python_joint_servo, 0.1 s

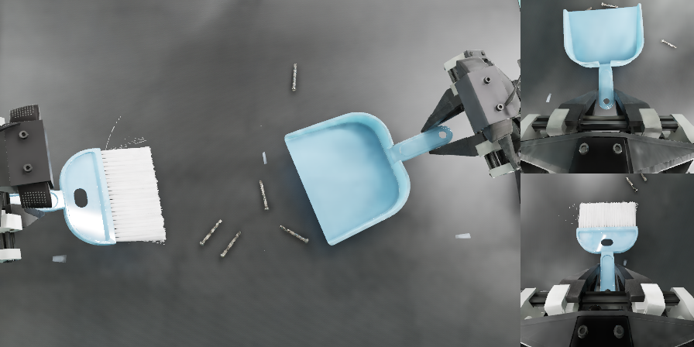R joints -18 -35 55 13 57 -34, 33 -261 130, -8 28 -96, 99 16 -4, 24. L joints -28 -25 71 58 26 -95, -41 228 61, 12 -59 -80, -96 -28 6, 24. Camera 170 -9 743, -25 1 -97, 5 100 0
right.servo_j([-0.317, -0.609, 0.961, 0.224, 0.995, -0.591])
right.gripper.move(0.024)
left.servo_j([-0.491, -0.438, 1.235, 1.014, 0.462, -1.658])
left.gripper.move(0.024)

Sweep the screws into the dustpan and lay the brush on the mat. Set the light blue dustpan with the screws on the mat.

right.servo_j([-0.564, -0.585, 1.012, 0.359, 0.960, -0.925])
right.gripper.move(0.000)
left.servo_j([-0.495, -0.438, 1.227, 0.988, 0.475, -1.655])
left.gripper.move(0.000)
